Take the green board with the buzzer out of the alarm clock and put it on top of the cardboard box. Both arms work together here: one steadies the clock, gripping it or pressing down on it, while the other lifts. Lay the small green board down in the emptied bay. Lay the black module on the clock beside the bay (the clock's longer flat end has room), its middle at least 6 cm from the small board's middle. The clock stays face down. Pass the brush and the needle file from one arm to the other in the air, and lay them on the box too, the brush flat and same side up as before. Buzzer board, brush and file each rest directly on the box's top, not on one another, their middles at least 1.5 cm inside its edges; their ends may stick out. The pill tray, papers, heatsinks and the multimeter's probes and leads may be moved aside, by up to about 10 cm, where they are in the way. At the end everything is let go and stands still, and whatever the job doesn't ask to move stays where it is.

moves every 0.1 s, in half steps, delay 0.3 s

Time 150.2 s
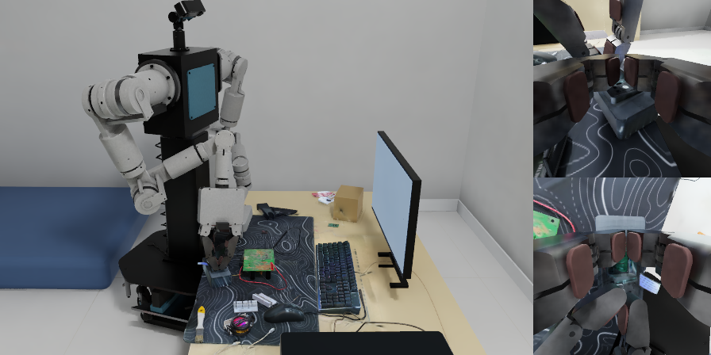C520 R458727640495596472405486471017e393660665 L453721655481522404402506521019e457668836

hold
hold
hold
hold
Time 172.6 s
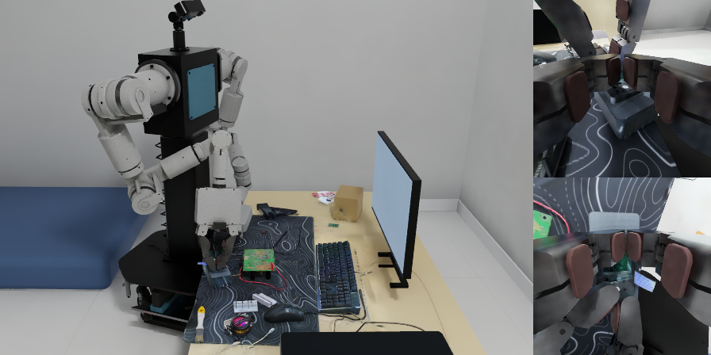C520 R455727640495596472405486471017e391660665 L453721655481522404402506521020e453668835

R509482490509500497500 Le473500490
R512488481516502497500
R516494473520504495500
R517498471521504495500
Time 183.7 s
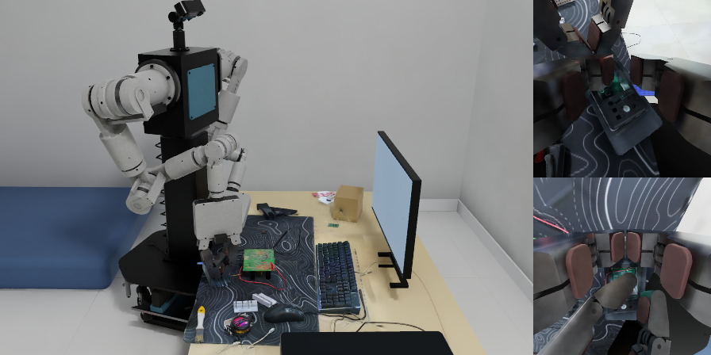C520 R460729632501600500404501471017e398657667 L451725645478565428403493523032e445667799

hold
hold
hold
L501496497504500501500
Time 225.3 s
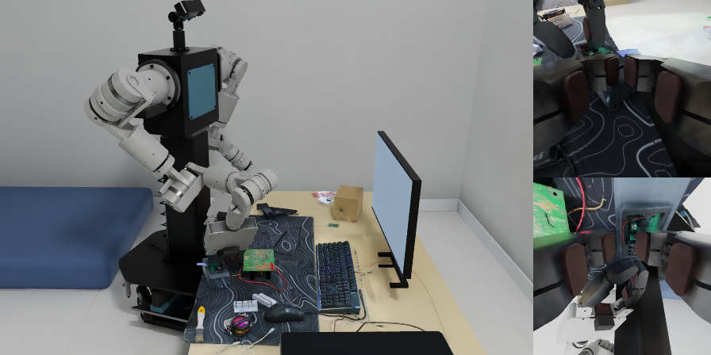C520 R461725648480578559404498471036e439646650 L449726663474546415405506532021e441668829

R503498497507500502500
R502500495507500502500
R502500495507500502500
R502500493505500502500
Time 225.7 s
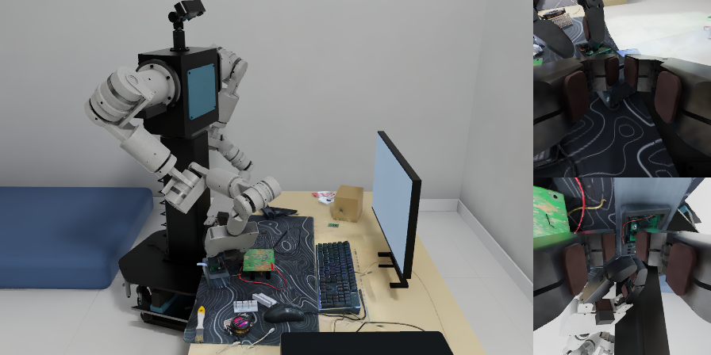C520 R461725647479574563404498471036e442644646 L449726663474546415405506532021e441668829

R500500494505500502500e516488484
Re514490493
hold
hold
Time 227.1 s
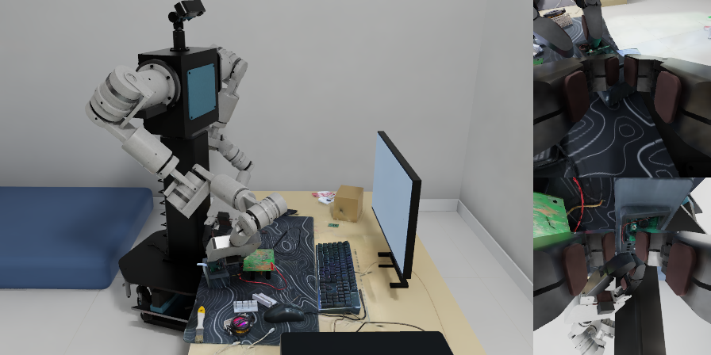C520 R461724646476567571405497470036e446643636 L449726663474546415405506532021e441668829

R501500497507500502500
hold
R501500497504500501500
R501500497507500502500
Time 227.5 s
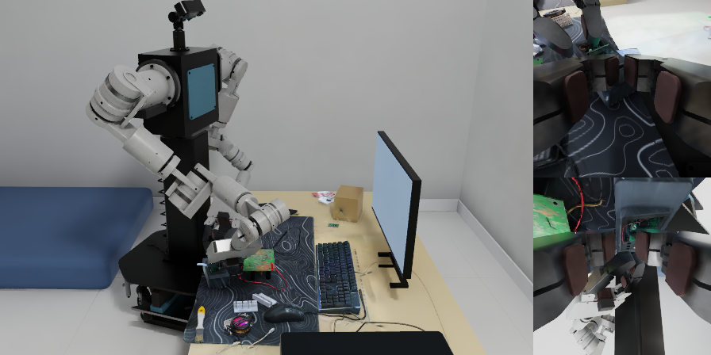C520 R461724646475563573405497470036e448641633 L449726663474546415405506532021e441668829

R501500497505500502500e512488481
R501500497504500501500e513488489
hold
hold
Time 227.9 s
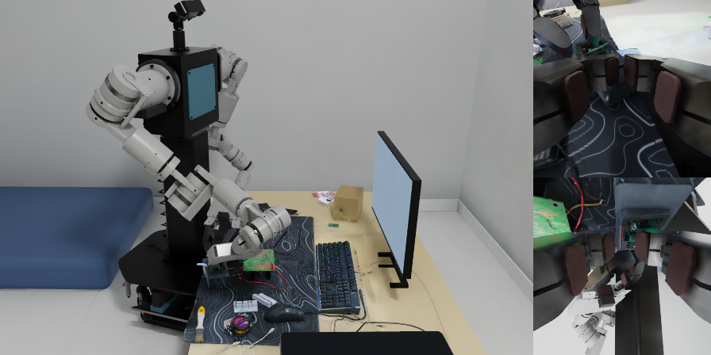C520 R461724645474560576405496470036e449641629 L449726663474546415405506532021e441668829

hold
hold
hold
R500500500503500501500
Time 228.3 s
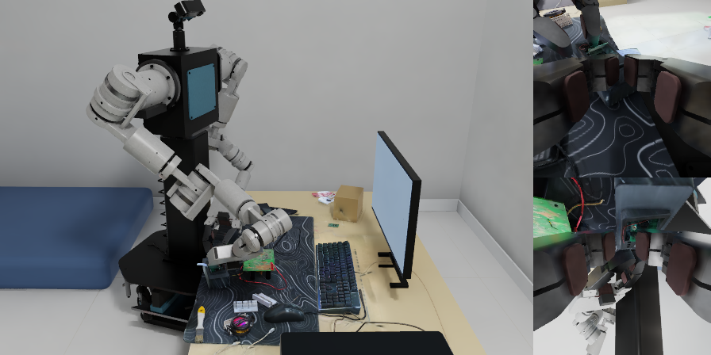C520 R461724645474559577405497470037e451639627 L449726663474546415405506532021e441668829

R499500498
R501498497504500501500
R501498497505500502500
R501500496505500502500
R501500497507500502500
R501500497507500502500
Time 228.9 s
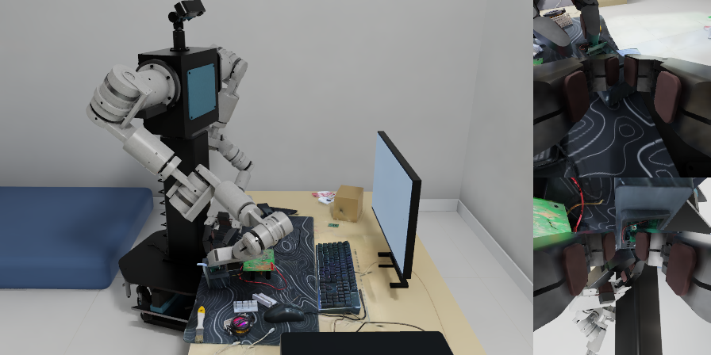C520 R461724645473557578405497470036e451639624 L449726663474546415405506532021e441668829

Re509488478
R501500496505500502500e510486480
R502498499507500502500
R501498497504500501500
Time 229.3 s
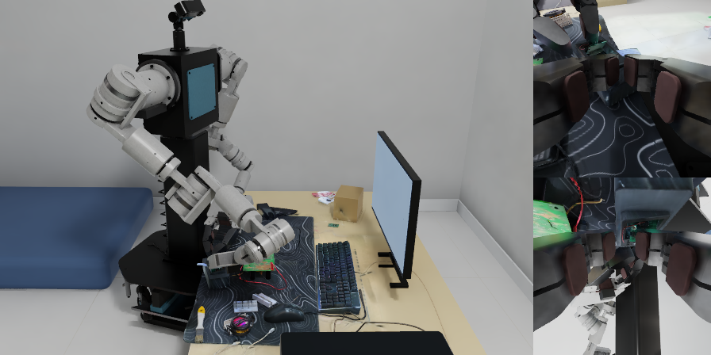C520 R461724645472553580405497470036e451638619 L449726663474546415405506532021e441668829

R501500497505500502500
R501500497505500502500
R501498496506500500500
R501498497504502501500
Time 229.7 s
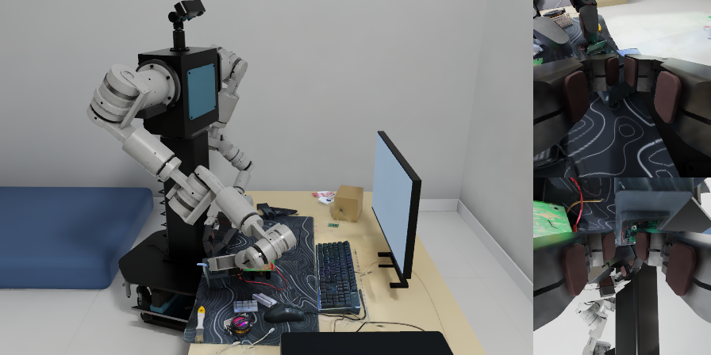C520 R462724644471549582405496469036e452637614 L449726663474546415405506532021e441668829

R501500496503502501500
Re503490484
Re505492490
hold
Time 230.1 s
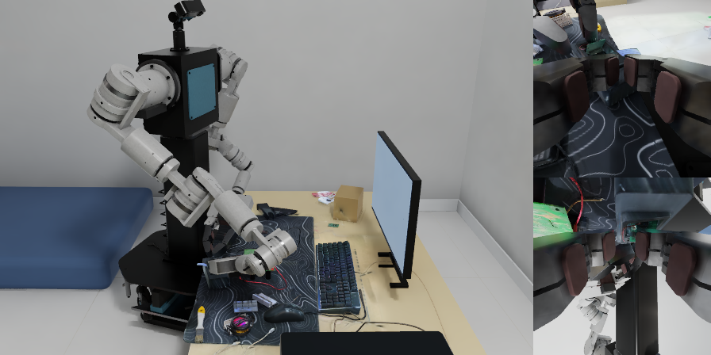C520 R462723644471546584405497470036e451636609 L449726663474546415405506532021e441668829

hold
hold
hold
hold
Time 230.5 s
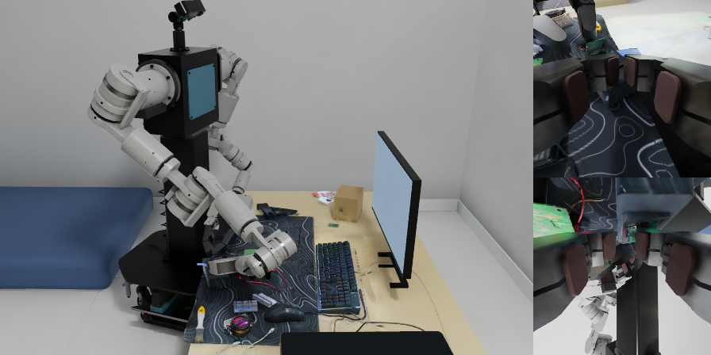C520 R462723644472545585405497470036e452635608 L449726663474546415405506532021e441668829

hold
L501490502
L500480500
L499478496491498505500
L497480491484494508500
L495494487472490512518
L491502480462486518518
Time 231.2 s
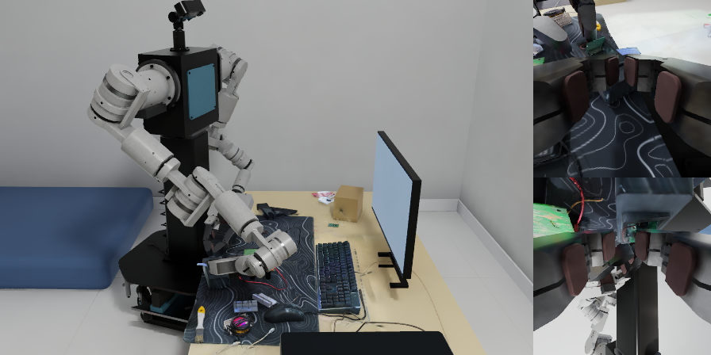C520 R462723644472545584405497470036e452635608 L449724663474546415405506532021e441667830

L498520488471488514511
L507516483475488513500
L511512477481492511500e460504440
L512504473486494507500
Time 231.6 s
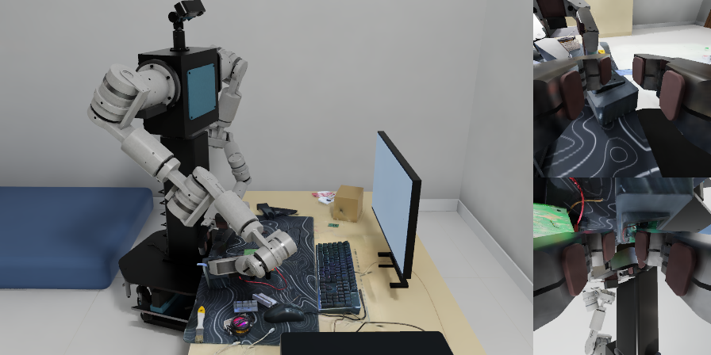C520 R462723644472545584405497470036e452635608 L446722660476524406403505526041e447667836

L506502475489496504500
L505504479491496503500
L506502487
L504500494
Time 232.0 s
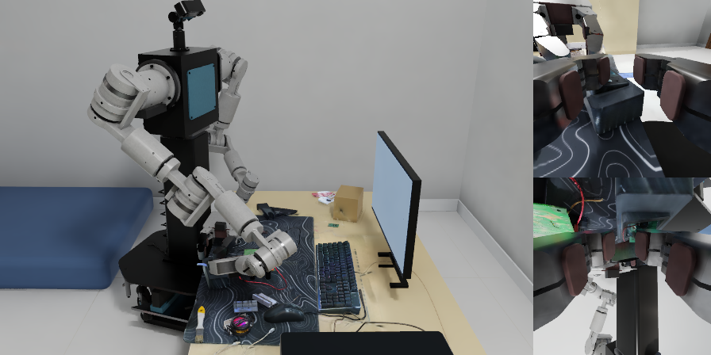C520 R462723644472545584405497470036e452635608 L447724656479510403402503521044e444668826

hold
hold
hold
hold
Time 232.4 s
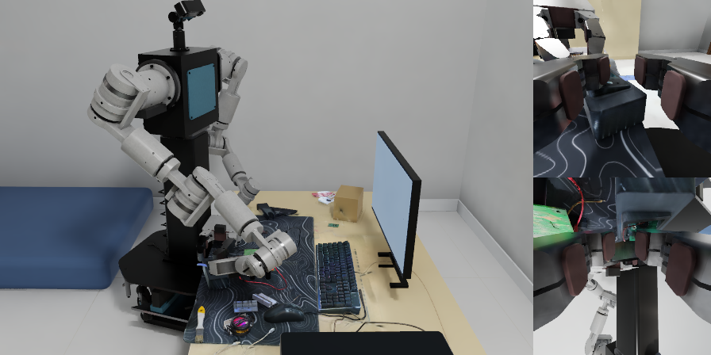C520 R462724643472546584405497470036e452635608 L447724653481506402402503520044e443668821

hold
L499498498
L501492496
L504494492
L502498489
L504500488
L504498488
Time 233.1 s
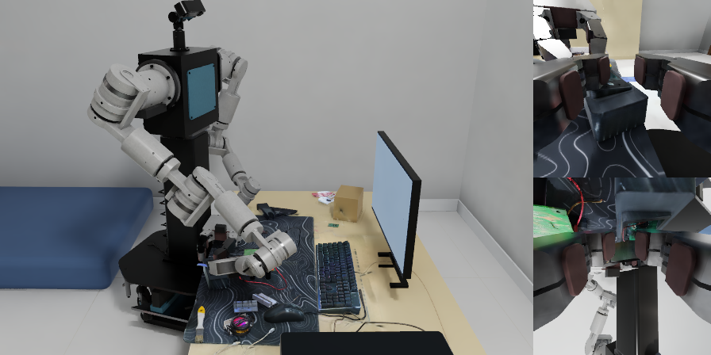C520 R462724643472546584405497470036e452635608 L448723653481506402402502519044e443668821

L504498488
L502500489e520502495
L502500493e516502498
hold
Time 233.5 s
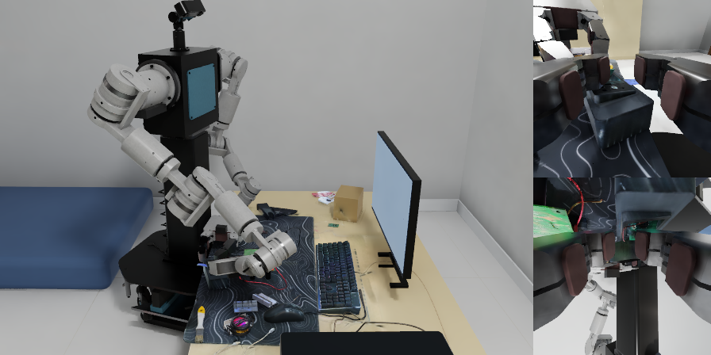C520 R462724643472546584405497470036e452635608 L449723650481506402402503519044e444668819

hold
hold
R501498496
R502494493
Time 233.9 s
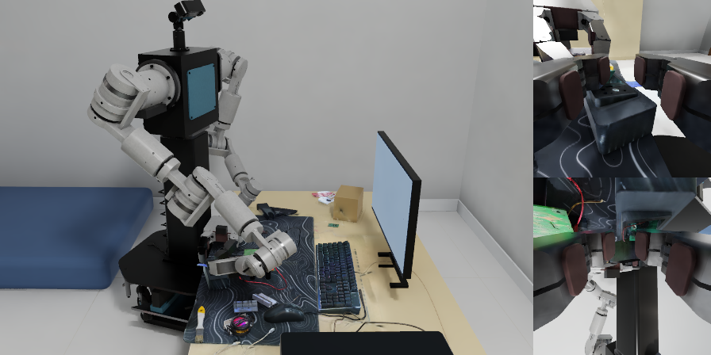C520 R462724643472546584405497470036e452635607 L449723649481506402402502519044e446668819

R503492490
R505492490
R503490484 L499498498
R499488479 L501496496
R489492481501500502508 L500494494e514502504
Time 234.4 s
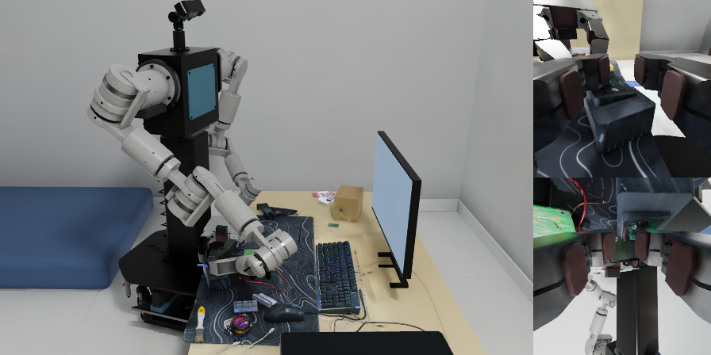C520 R463723642472546584405497470036e452635606 L449723649481506402402502519044e446668819

R479496482500500500508 L499494492e516502503
R478498486500500500508 L500496494
R480500490500500500505 L500496494
R487500494 L500494494
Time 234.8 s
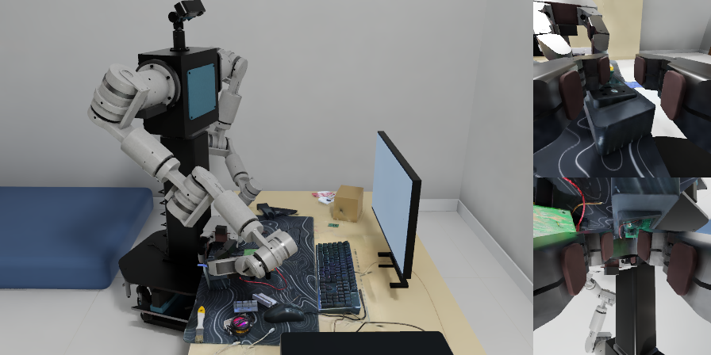C520 R462721638472546584405497470043e452634604 L449722648481506402402502519044e447669819

R497500497 L499494492
R500500500 L500496494
L500496494
L501496496
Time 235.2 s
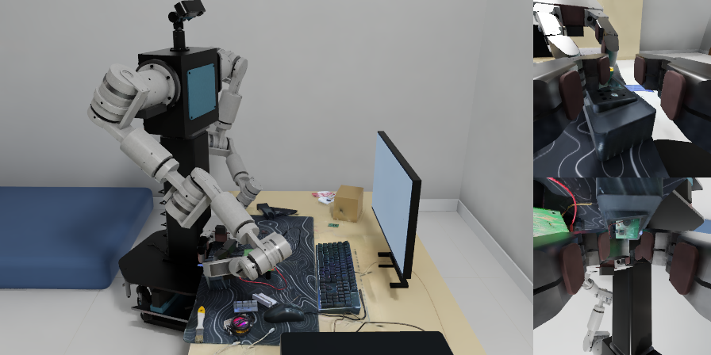C520 R459721636472546585405497470051e451635604 L449721647481506402402503519044e448669819

hold
hold
hold
hold
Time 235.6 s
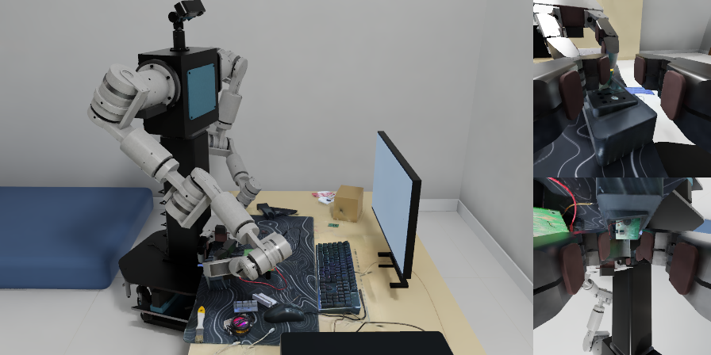C520 R459721636472546585405497470051e451635604 L449721646481506402402503519044e449669819

L499500503
L498502505
L494502502500498500500
L491502499501496502500
L489500498500496500506
L490500497500496500506
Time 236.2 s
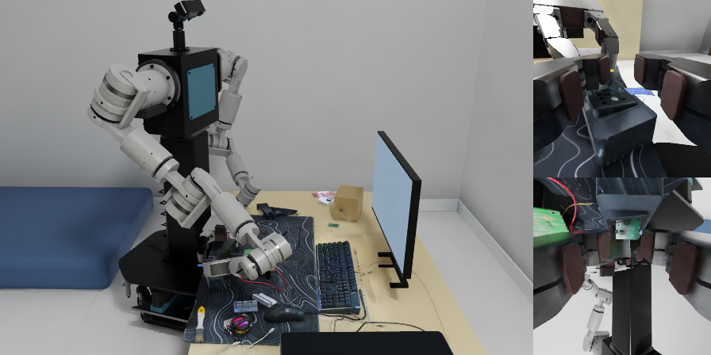C520 R459721636472546585405497470051e451635604 L449721646481506402402503519044e448669819

L491500499500494500500
L491500499
L494500500e497500503
hold
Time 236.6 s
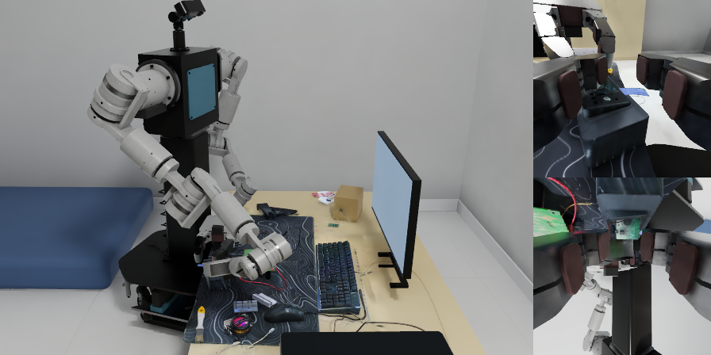C520 R459721636472546585405497470051e451635604 L447721646484507402401502516050e445668819

hold
hold
hold
hold
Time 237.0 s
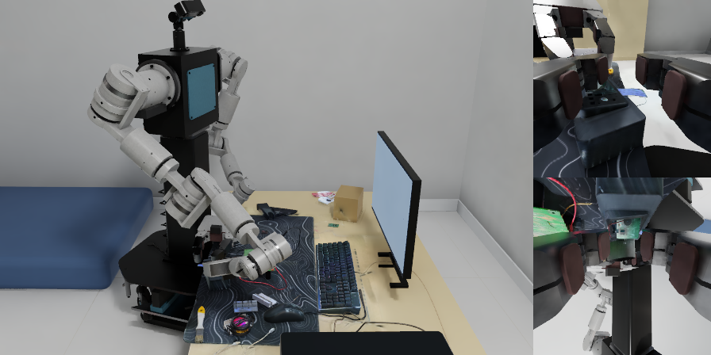C520 R459721636472546585405497470051e451635604 L446721646485506401401502515049e443668819

hold
hold
hold
hold
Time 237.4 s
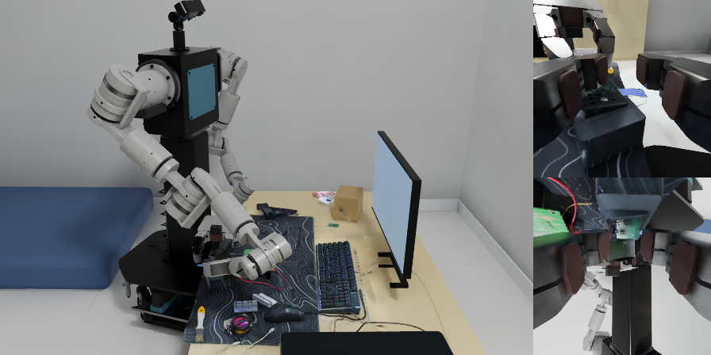C520 R459721636472546585405497470051e451635604 L446721646485506401401502515049e443668819

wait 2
L497502499
L500504500
R496500508
R493500515 L500504500
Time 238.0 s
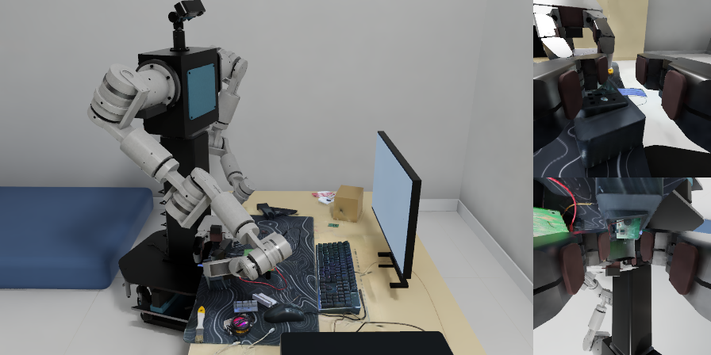C520 R459721636472546585405497470051e451635604 L446721646485507401401503515049e443668819

R490500520
R489502523
R490502520
R491504518
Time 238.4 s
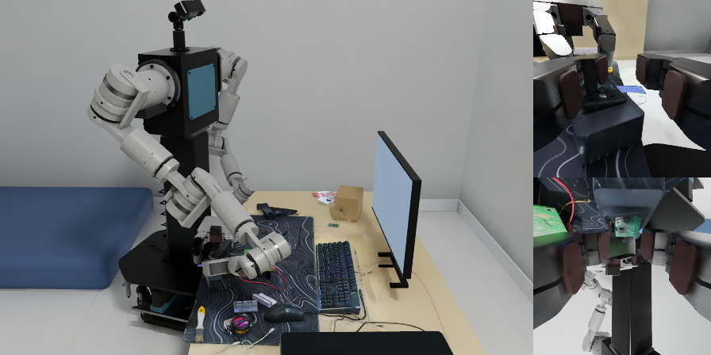C520 R458721638472546585405497470050e451636607 L446722646485507401401503515049e443668819

R495506515
R496506512 Le513502506
R497506510 Le515502505
R497506510
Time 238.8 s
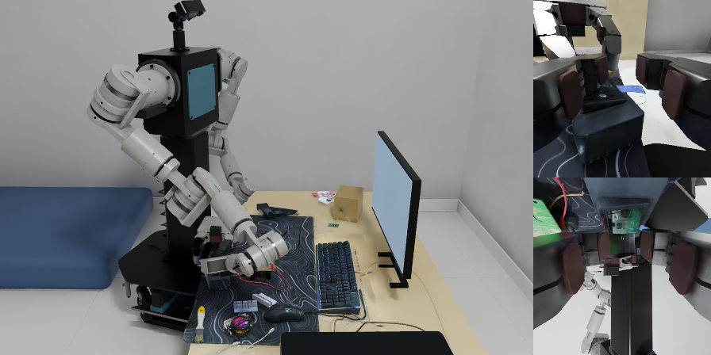C520 R456721642472546585405497470050e451637612 L446722646485507401401503515049e443668819

R498502505
hold
hold
hold
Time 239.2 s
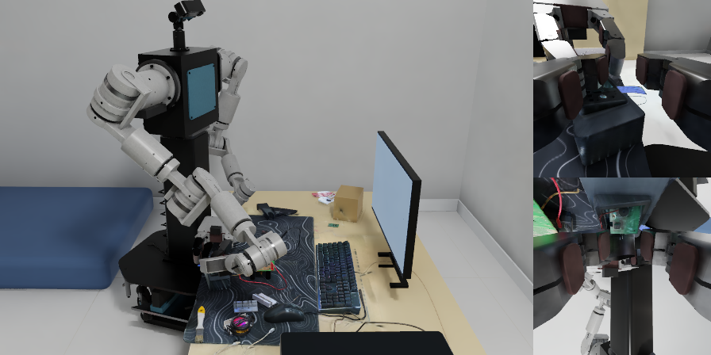C520 R455722644472545585405497470050e450638614 L446722646485506401401503515049e444668819

hold
hold
R500502500
hold
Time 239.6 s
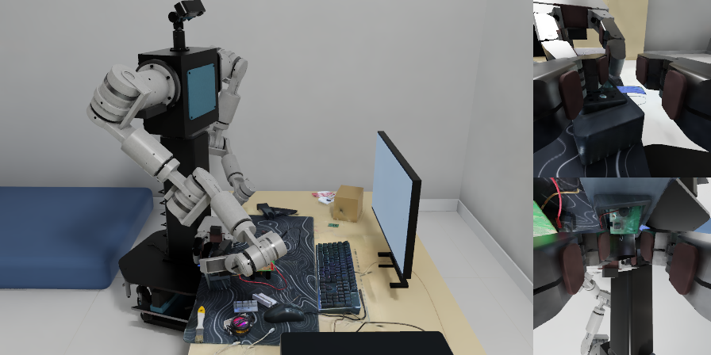C520 R455722644472545585405497470050e450638614 L446722646485506401401502515049e444668819

R502502499
R502504499
R500504500500500500495
R500502500500500500495
L499498498
hold
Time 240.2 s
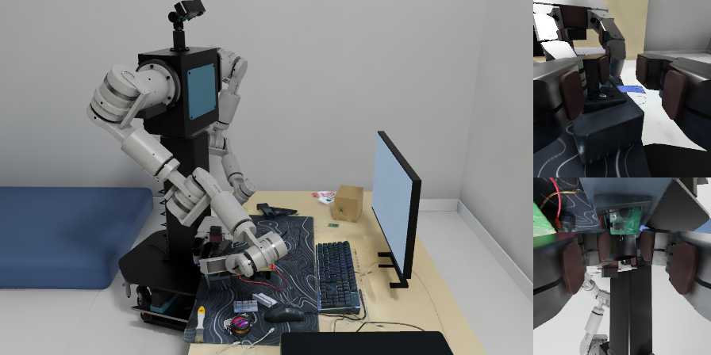C520 R455723644472545585405497470047e450638614 L446722646485507401401502515049e444668819

R500500500500500500494 L498500501
R500500500500500500494
hold
hold
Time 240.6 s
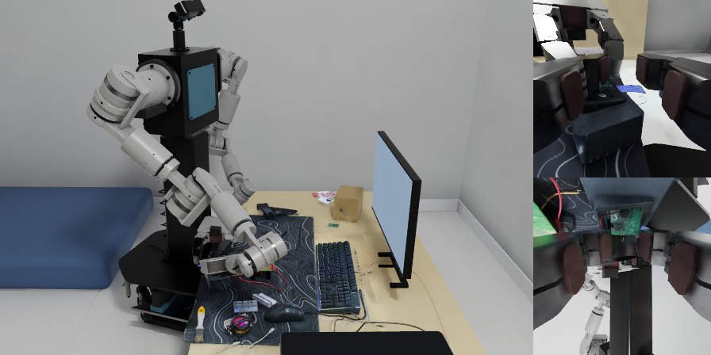C520 R455723644472545584405497470044e450638614 L446722646485507401401503515050e444668819

hold
hold
hold
hold
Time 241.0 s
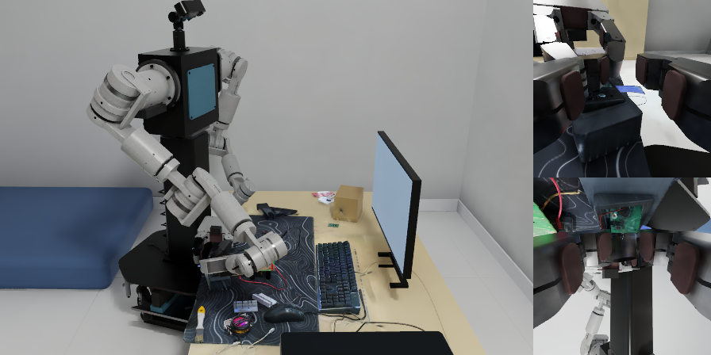C520 R455723644472545585405497470041e450638614 L446722646486506401401502515049e444668819

hold
R500500500500500500496
hold
R500500500500500500505
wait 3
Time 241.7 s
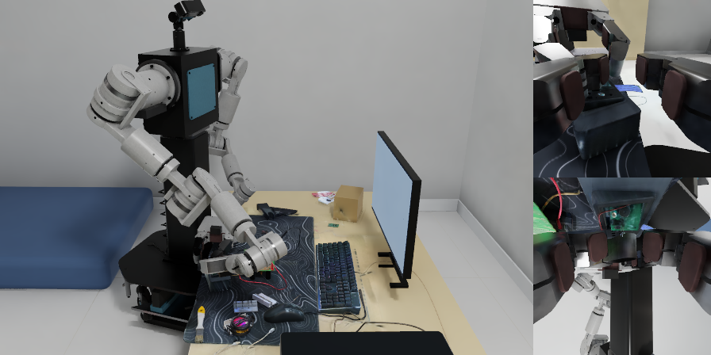C520 R455723644472546584405497470033e450638614 L446721646486506401401502515049e444668819

hold
hold
hold
hold
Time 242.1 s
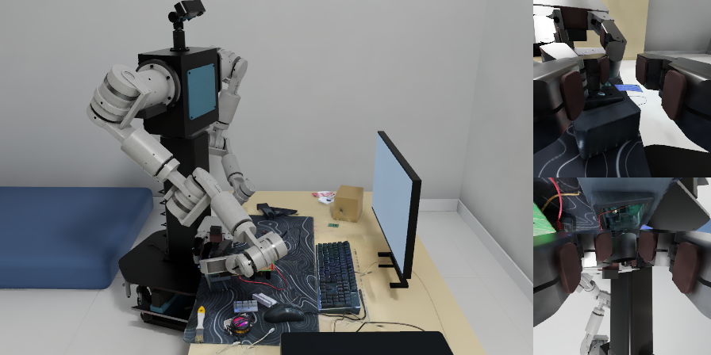C520 R455723644472546584405497470034e450638614 L446722646486506401401502515049e444668819

hold
hold
hold
hold
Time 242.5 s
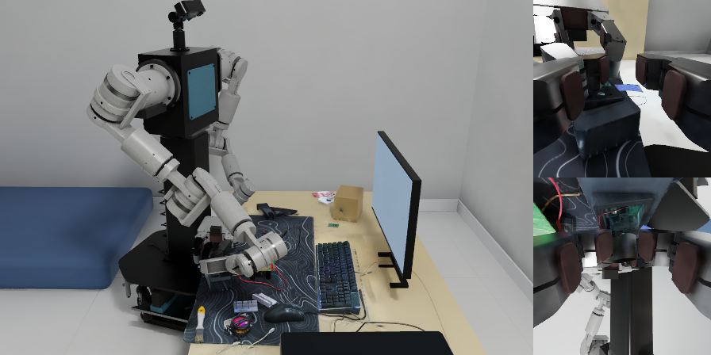C520 R455723644472546584405497470033e450638614 L446722646486506401401502515049e444668819

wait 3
R500498500
R500494500
R502486495500500500514
R503480490500500500514
R506486481496502499519 L503498508
R510492473489504498514 L507496514500502500500
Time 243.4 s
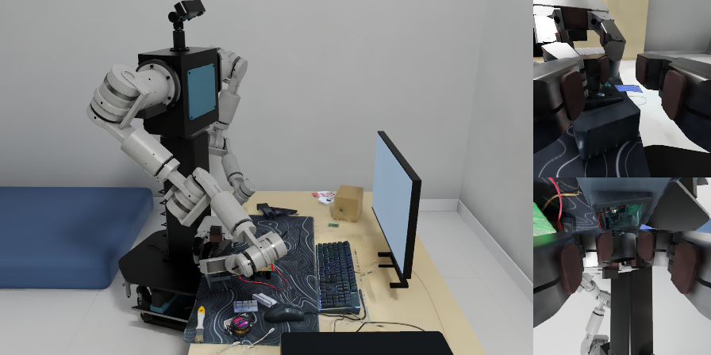C520 R455722644472546585405497470037e450638614 L446721646485506401401502515049e444668820

R511504464482506496521 L510498522503504501500
R511514460478508493515 L513498525504504499500
R508512468481508494514e487516530 L514496529509504497493
R507510476485506495509e485520522 L517494530516506497493
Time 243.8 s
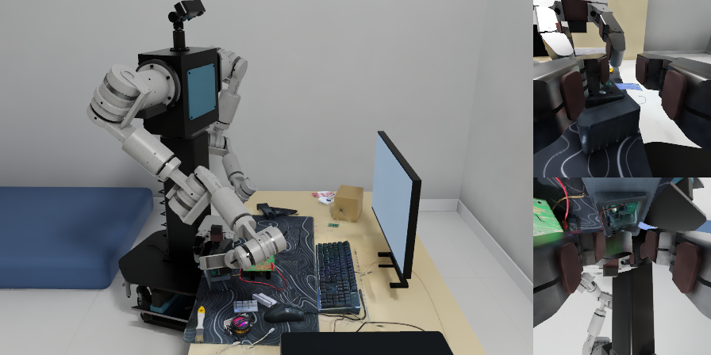C520 R456720639474551582404496472067e451637616 L447721648485507401401502516049e446668822

R501508485491502499500 L516488535521508493488
R499502496 L520490538521508493485
L507492527514506493500
L508498516514502493494e350518514
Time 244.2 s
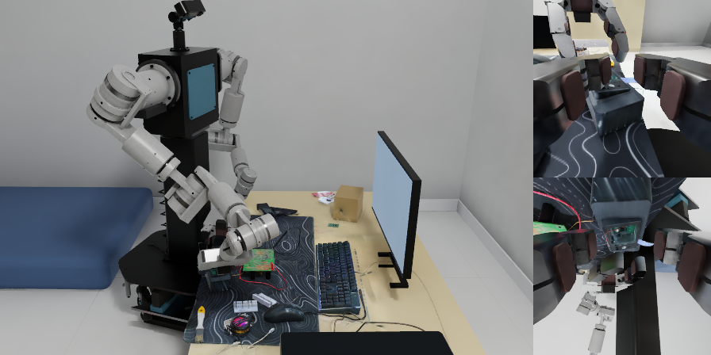C520 R458722632480561577403497477087e450639621 L451720653482516403402500518034e458668832

L505494515517502494492e314522501
L519508517516496498500e372510498
Re494508500 L513502506504494501500
Re493508498
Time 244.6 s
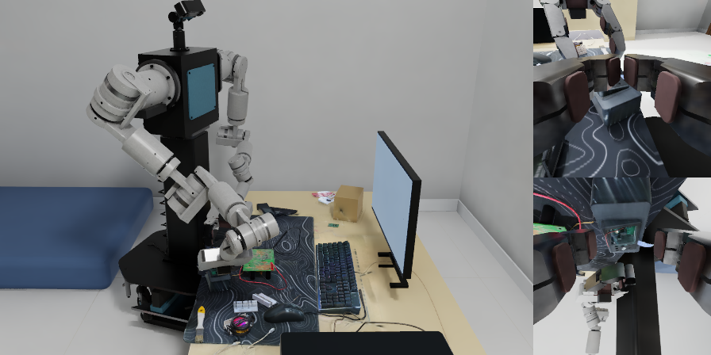C520 R458722632480562576403497477087e450640621 L451718657477526406403503524020e468666839

hold
hold
hold
hold
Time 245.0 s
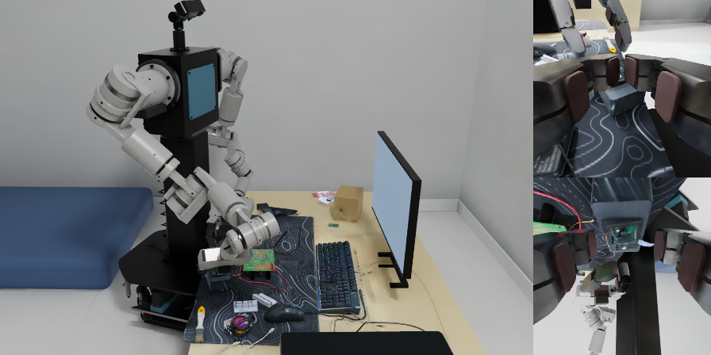C520 R458722633480561576403497477087e450640621 L454719659480530407402502522020e454667839

hold
hold
hold
hold
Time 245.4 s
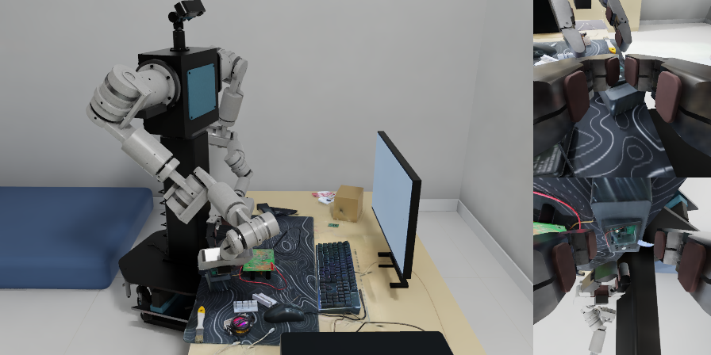C520 R458722633480562576403497477087e449640621 L454719659480530407402502522020e454667839

hold
hold
hold
hold
